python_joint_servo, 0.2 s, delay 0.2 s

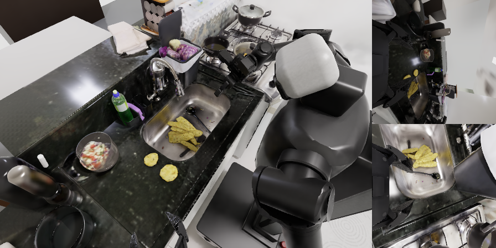R joints -32 -74 41 -130 -139 23 -79, 386 -282 61, 33 -9 -94, -27 -96 0, 92. L joints 28 8 78 -143 26 48 -78, 265 437 225, 88 -39 -27, -40 -92 1, 92. Camera 125 451 822, 33 -48 -81, -83 -56 -1
right.servo_j([-0.566, -1.289, 0.711, -2.276, -2.419, 0.396, -1.384])
right.gripper.move(0.092)
left.servo_j([0.487, 0.135, 1.367, -2.504, 0.461, 0.846, -1.358])
left.gripper.move(0.092)

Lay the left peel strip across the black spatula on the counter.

right.servo_j([-0.571, -1.290, 0.713, -2.278, -2.425, 0.399, -1.391])
left.servo_j([0.487, 0.141, 1.368, -2.503, 0.465, 0.850, -1.355])
